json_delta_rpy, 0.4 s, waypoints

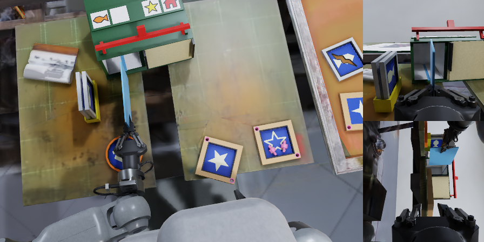R 142 -170 4, 94 34 -1, 1 0 100, 36. L 411 107 82, 97 -6 -22, -6 -100 0, 4. Camera 112 5 1153, 24 -4 -97, -18 -98 0

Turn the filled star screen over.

{"right": {"position": {"x": 2.1, "y": -1.2, "z": 2.3}, "rotation": {"roll": 0.3, "pitch": -0.4, "yaw": -0.3}, "grip": 0.42}, "left": {"position": {"x": 10.9, "y": -20.6, "z": -15.2}, "rotation": {"roll": 0.1, "pitch": 0.1, "yaw": 8.1}, "grip": 0.00}}
